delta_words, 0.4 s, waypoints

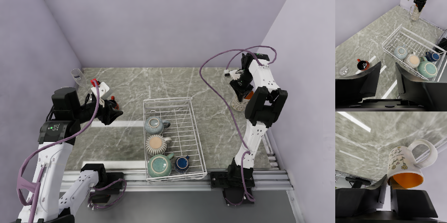R 403 727 519, -2 100 0, 85 2 53, 8. L -194 561 350, 68 38 63, 68 -1 -73, 45. Camera 854, 1 86 51, 100 -1 0

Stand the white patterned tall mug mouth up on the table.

R up 1 near 5 tipnear 1 cw 1 close 8 L right 0 open 1
